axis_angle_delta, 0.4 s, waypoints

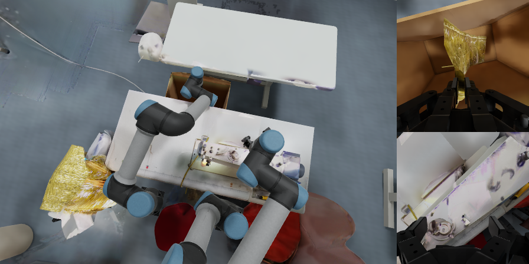R 332 -230 309, 1 -2 -100, -66 -75 1, 85. L 790 123 -162, 0 0 -100, 23 97 0, 9. Camera 145 -20 1250, 24 5 -97, 21 -98 0

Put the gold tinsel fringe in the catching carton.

right rotation: -0.02 0.01 1.00 14.6; gripper: 7.1
left position: 0.0 0.0 0.0; rotation: 0.40 0.75 0.54 0.1; gripper: 3.4
